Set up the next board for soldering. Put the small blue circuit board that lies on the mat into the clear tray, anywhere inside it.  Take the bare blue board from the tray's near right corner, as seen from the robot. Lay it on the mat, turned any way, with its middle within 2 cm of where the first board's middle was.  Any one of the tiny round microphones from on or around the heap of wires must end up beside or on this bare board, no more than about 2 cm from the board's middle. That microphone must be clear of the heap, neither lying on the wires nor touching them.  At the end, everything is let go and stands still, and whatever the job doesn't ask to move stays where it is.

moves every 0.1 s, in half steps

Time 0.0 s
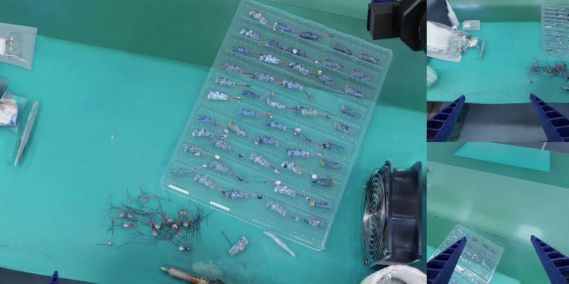C573 R555664347493560580599498510104e561653238 L438697274512561578599502484104e425631157

R494506492496500498460
R489510487492498499460
R477516477484496499460e529488510
R470522470480496497468e535484516
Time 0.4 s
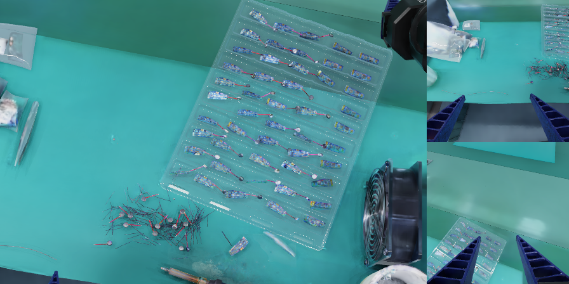C573 R552667343493567574599498511052e564652239 L438697274512561578599502484104e425631157

R464530462476494494480
R457536455470492494493
R470522470480496495500e517484523
R470522470480496497500e521480523
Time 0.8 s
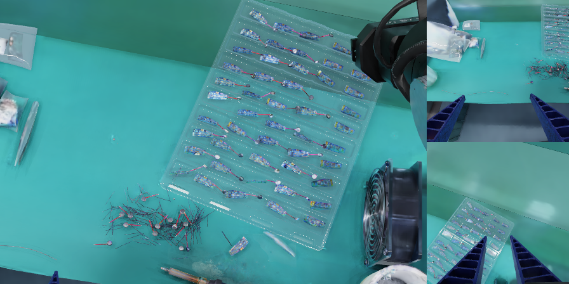C573 R545673335493579561599497515038e566649243 L438697274512561578599502484104e425631157

R467532458472494494500
R470524470480496495500
R468524470480496495500e508482524
R465534458472494496500e510476529
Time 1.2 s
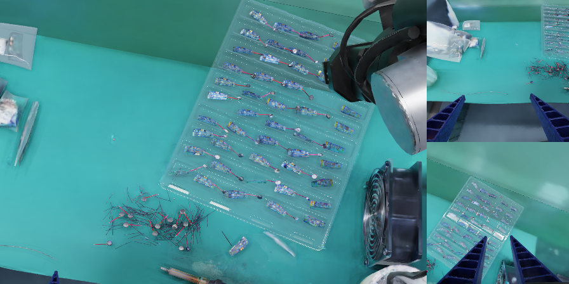C573 R539679327494589546598497519038e566646248 L438697274512561578599502484104e425631157

R476524469480494495500
R474524470480496495500
R463532458472496494500
R468524468480496497500e520468531
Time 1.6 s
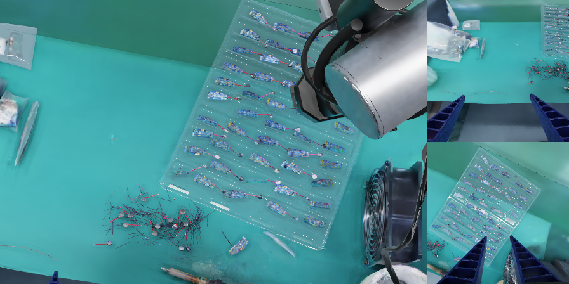C573 R532685319495595529597499522038e566642254 L438697274512561578599502484104e425631157

R482524471480494493500
R467532458472494494500
R474524470480496495500
R478524469480496493500
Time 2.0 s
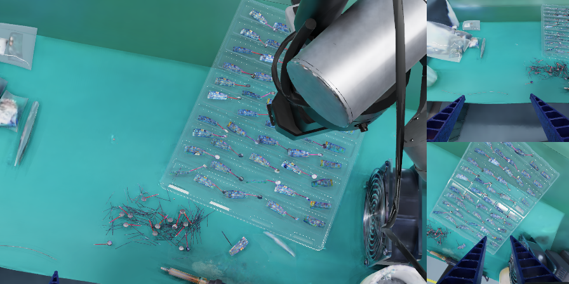C573 R527690312497599513597499526038e565637259 L438697274512561578599502484104e425631157

R467532458472496494500e478474529
R474524470480496495500
R474524472492488497500
R465532460496480498500
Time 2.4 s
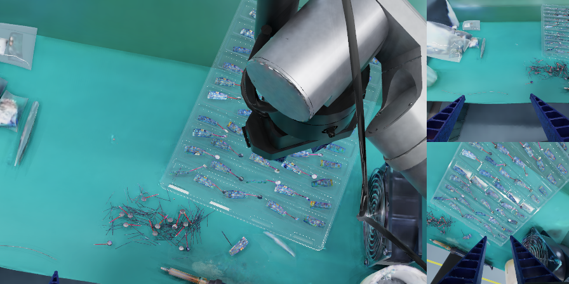C573 R521696305500600501595500532038e562635262 L438697274512561578599502484104e425631157

R463534458496480498500e502496504
R465532458498480500500e508490507
R467532460500474498500
R465532458500476500500
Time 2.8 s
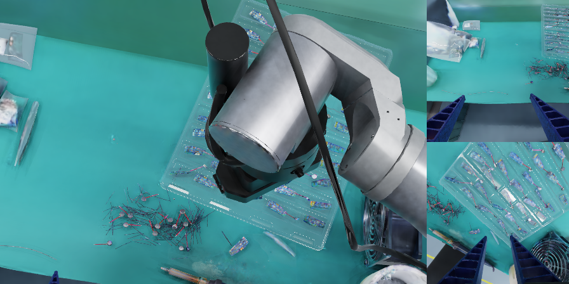C573 R513703296500600500588500547038e562635262 L438697274512561578599502484104e425631157

R463534458500476500500
R465532458500476500500e494494506
R468528462500480500500e497486512
R487516481502486498500
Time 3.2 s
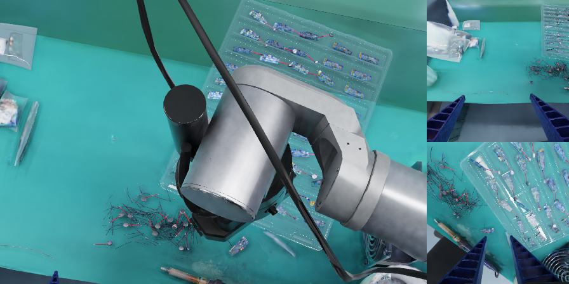C573 R507709288500600500580500559038e560635262 L438697274512561578599502484104e425631157

R485514483500488500500
R481514483500490500500
R485514483500492500500e495488510
R489512485500492500500e499484514
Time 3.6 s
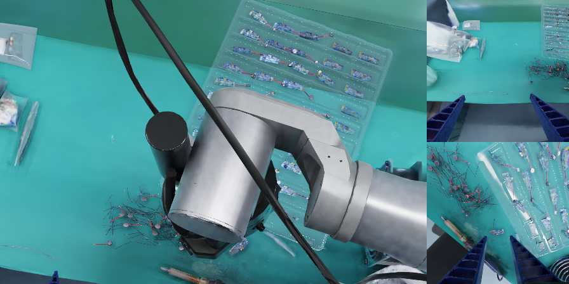C573 R503712285500600500576500565038e559635262 L438697274512561578599502484104e425631157

R496506492502492498500
R494504492
R492506493500496500500
R492506493500494500500
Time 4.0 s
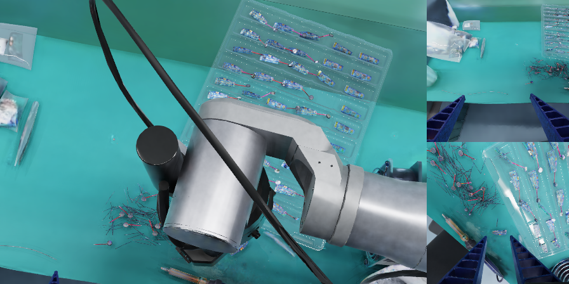C573 R502713283501600500574500568038e558634263 L438697274512561578599502484104e425631157

R492508493500494500500e497488510
R494506494e499484512
hold
hold
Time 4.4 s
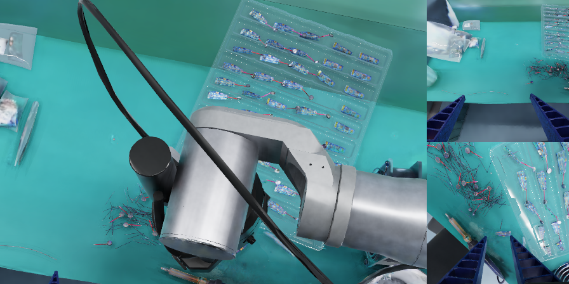C573 R501714282500600500572500569038e558633265 L438697274512561578599502484104e425631157

hold
hold
R504504502
R508508499
R510510499
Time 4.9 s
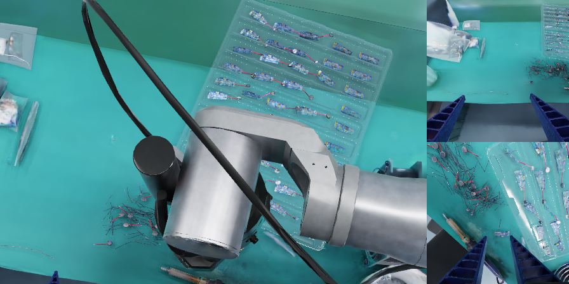C573 R502714282500600500573500569038e558633264 L438697274512561578599502484104e425631157

R510512497
R510512497
R510512497
R508512497
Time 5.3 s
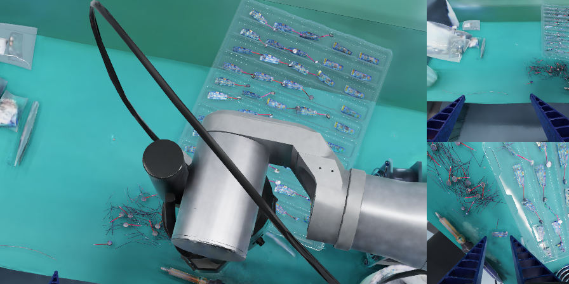C573 R504716282500600500573500569038e560633264 L438697274512561578599502484104e425631157

R508512497
R510512499
R508512497
R506512498
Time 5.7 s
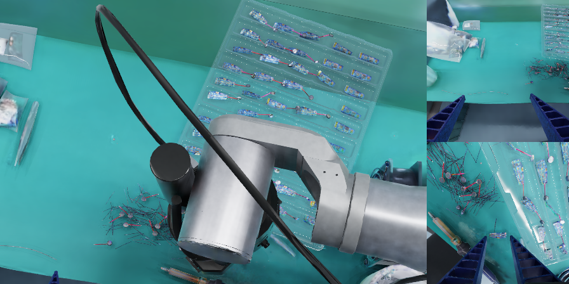C573 R505718282500600500573500569038e561634263 L438697274512561578599502484104e425631157

R504510496
R504510498
R504512496
R504512496
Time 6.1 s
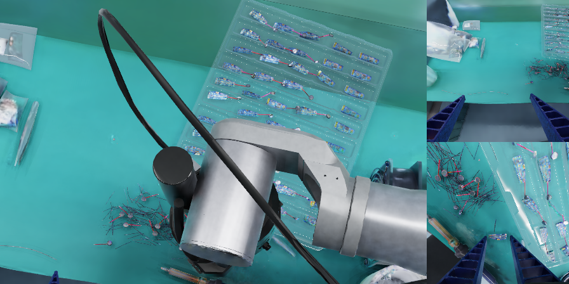C573 R505720281500600500573500569038e561634263 L438697274512561578599502484104e425631157

R500500500
hold
R500498500
hold
R500500500
R500502500
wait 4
R500502500500500500480
R500502500500500500480
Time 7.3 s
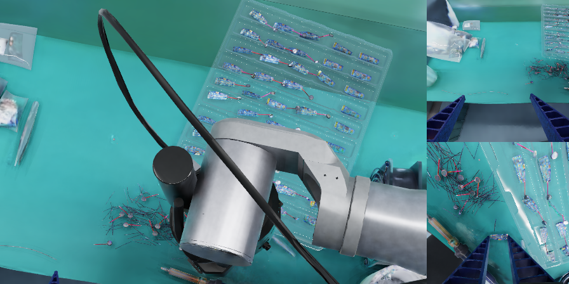C573 R505720281500600500573500569028e561634263 L438697274512561578599502484104e425631157

R500502500500500500489
R500502500500500500492
R500502500500500500492
R500502500500500500492
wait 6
R500498500500504500490
R502496500500508500490
